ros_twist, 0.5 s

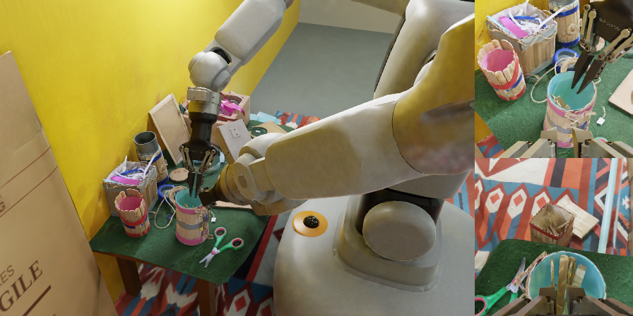R 461 131 132, -10 63 -77, 99 15 0, 10. L 384 228 228, 53 -42 -74, -62 -78 0, 15. Camera 136 758 789, 26 -74 -62, -95 -33 0

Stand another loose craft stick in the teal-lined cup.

right_twist: {linear: {x: -0.018, y: 0.026, z: -0.004}, angular: {x: 0.00, y: 0.00, z: 0.00}}
right_gripper: {position: 0.010}
left_twist: {linear: {x: 0.000, y: 0.000, z: 0.000}, angular: {x: 0.00, y: 0.00, z: 0.00}}
left_gripper: {position: 0.015}
